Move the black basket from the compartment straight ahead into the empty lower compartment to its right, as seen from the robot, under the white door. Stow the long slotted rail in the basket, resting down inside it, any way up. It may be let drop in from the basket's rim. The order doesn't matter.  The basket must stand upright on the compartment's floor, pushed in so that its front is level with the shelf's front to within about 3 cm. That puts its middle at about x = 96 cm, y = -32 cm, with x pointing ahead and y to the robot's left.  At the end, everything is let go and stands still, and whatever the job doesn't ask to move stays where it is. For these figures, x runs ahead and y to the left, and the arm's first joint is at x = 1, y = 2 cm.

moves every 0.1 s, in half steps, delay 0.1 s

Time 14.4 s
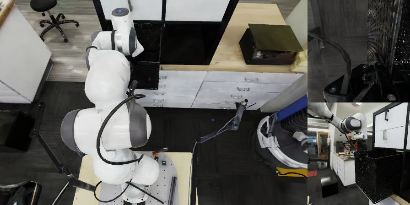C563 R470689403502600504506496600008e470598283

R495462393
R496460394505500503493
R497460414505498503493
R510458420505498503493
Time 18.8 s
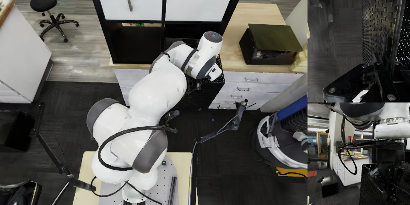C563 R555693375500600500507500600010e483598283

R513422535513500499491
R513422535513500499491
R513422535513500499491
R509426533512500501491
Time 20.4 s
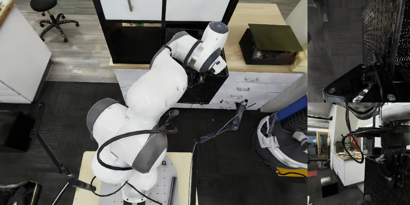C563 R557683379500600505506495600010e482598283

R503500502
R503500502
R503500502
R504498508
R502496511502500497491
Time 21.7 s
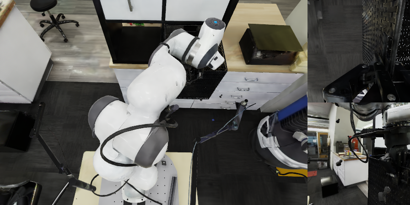C563 R556683387503600507505492600010e483599286

R508500599
R501498616
R491498614
R478498637
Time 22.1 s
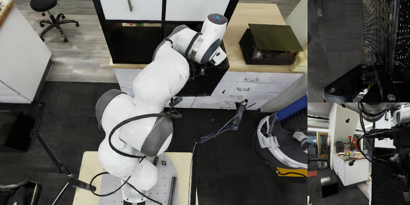C563 R562683391504600505506495600009e487601292

R465498660506502502491
R500500500500500500491
R500500500
R493500488
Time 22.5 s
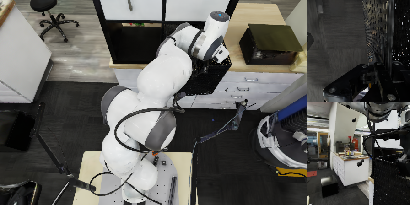C563 R565684393505600503505496600009e489602295

R495500489
R495500489
R496500492
R498500492
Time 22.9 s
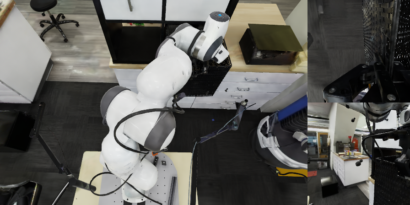C563 R564684392505600504505496600009e488602295

R498500492
R492500497
R487502501
R481502511503502502491
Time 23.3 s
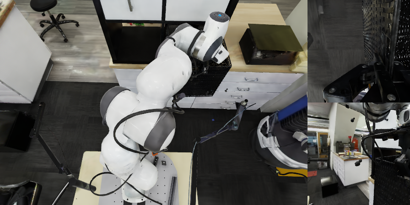C563 R564684392505600504505496600009e488602295

R475502519506502502491
R471502533506504502491
R472500542506504502491
R477500559
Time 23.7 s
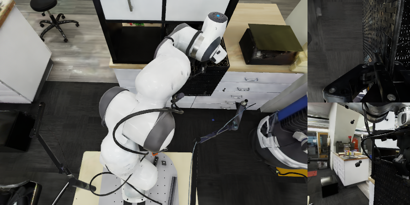C563 R560684395503600506505494600009e488602295

R483500573
R491500593
R500502611
R505504593
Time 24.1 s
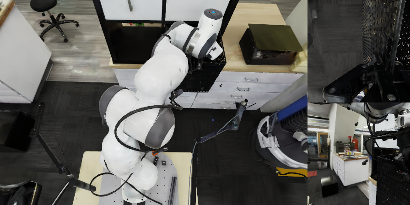C563 R558683401503600508505492600009e488603297

R508506597
R506506598
R504502580494502501491
R502502590493502503491
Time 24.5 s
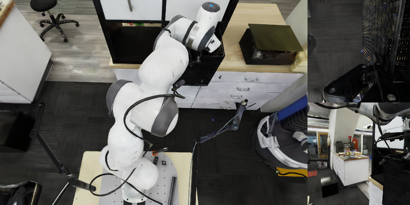C563 R559684413504599509505490599009e491606306

R501502592493502503491
R500504582493502503491
R501506580
R500508572
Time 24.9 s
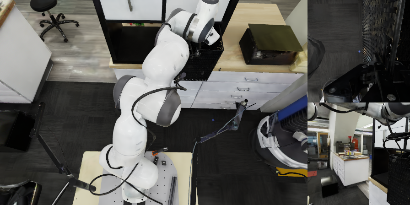C563 R559683424504600509506491599009e495612314

R500508565
R499510555
R499510548
R498512542
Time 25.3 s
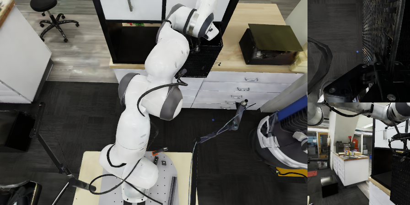C563 R559683430504600509506491599009e497617320

R496512538
R494512537
R494512534
R493512532
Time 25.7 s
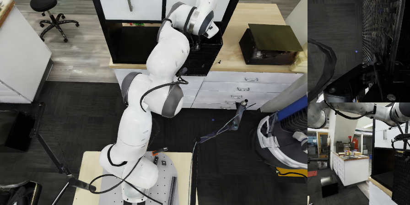C563 R560684434504600508506491599009e498620323

R492514530
R492514523496500502535
R491514521496500502535
R491514513494500501534
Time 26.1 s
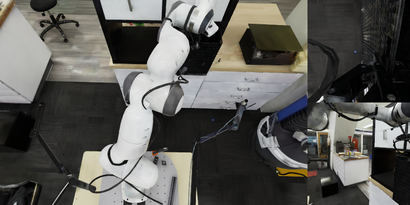C563 R560682437504599510506489599015e499622325

R491540499489500502524
R489564488483500503515
R488576485482500505505
R488570485482502505500
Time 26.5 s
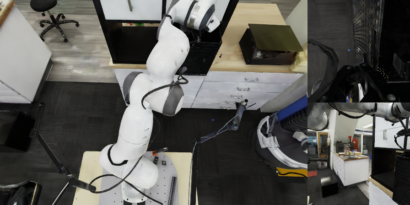C563 R560679439504599513505487599045e499623326

R493552488486502503500
R497524491491500499500
R502500494
R503486495
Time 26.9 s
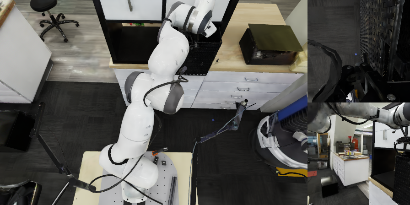C563 R559687438502600507506493600045e500625328

R503484495
R502490497
R502494497
hold
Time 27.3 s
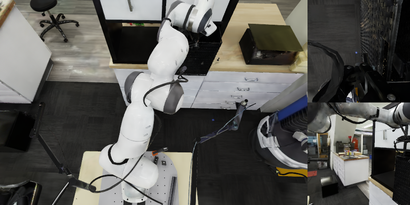C563 R559685438504600507506493600045e500625328

hold
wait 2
R498486499508500503500
R497470501514500504500
R495442497528500505500
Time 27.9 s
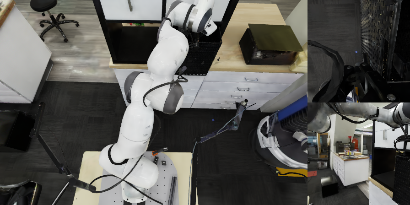C563 R559684438504600507506492600045e499624327

R493422496542500506500
R493412478549500506500
R491410460550496505500
R490432433542496502500
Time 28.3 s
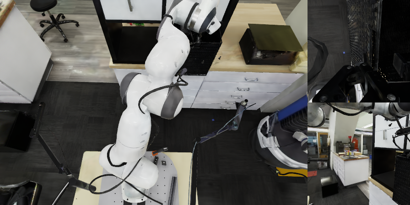C563 R561670438504596527508473596045e496615317

R489452413533496501500
R487478422523498501500
R495510422517498499513
R506534422514500500513
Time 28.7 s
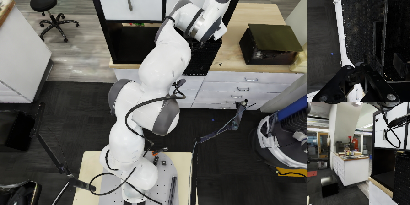C563 R561663429504593537508462592046e492606304

R513544430513502499510
R523558436511502498500
R528568444509504497500
R531576451509504497500
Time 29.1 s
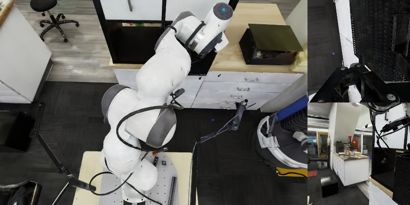C563 R564671418505592540511460591058e489602297

R523558465509502497500
R527560467511502495500
R529560467509504494500
R533570462510506492500
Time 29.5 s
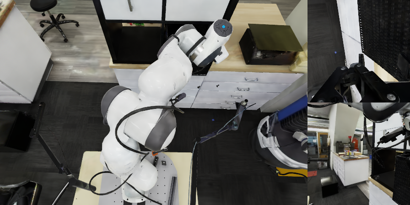C563 R568681412506591541513459590058e489602295

R527558467509504494500
R528560466507506493500
R532562463508506491500
R537570460508508491500
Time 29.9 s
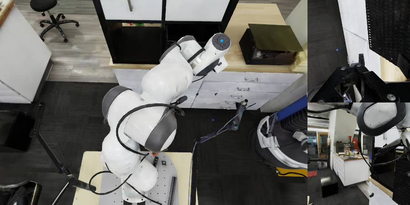C563 R571690408509591541515458589058e489602295

R532560466507506493500
R533564465506506492500
R536568464505508489500
R539576459503508488500
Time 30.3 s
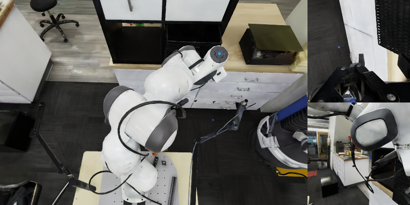C563 R575699402513590542518457588058e490602295

R535564466505508489500
R536566461502508489500
R536566457502510487500
R539574449502512487500
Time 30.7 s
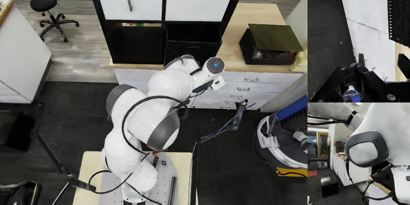C563 R578709396518590541521456587058e492603297

R533562457501510488500
R533564455499510487500
R535564451500510486500
R536570442498514484500
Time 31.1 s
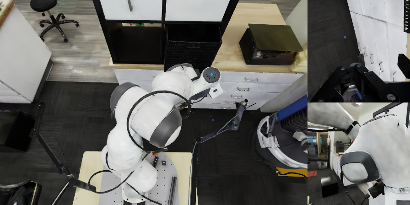C563 R582720389524589538525456586058e494605299

R531560451499510487500
R528560447497512486500
R529560442496514485500
R528564432494516484500
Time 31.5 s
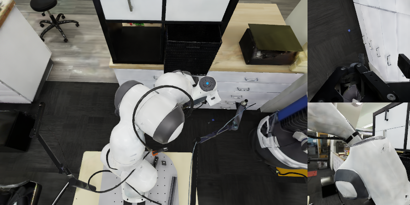C563 R585729382530589535528457586058e496606303

R523554443496514488500
R520552441494514487500
R518550437494518487500
R518554426494520484500
